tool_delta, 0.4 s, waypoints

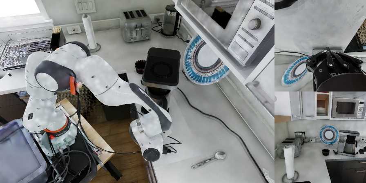R 108 850 434, 15 64 75, -98 -1 20, 0. Camera 873, 0 79 62, 100 0 0

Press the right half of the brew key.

R496500506500501500499
